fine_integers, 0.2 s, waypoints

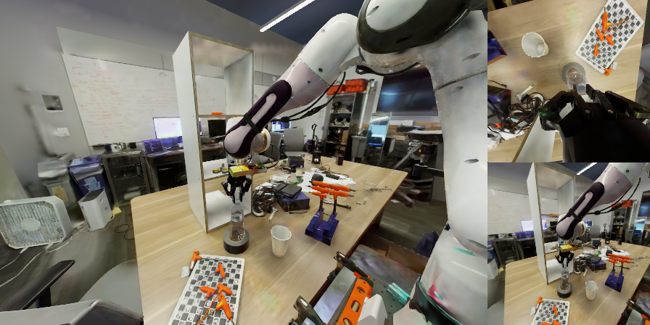R 582 105 256, -1 2 -100, 18 98 1, 25. Camera 74 430 602, 78 -56 -28, -58 -81 -1
58238,10505,25561,-2847,-31200,-232,2543

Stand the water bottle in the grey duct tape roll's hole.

59336,10457,21429,-2882,-31231,-26,1
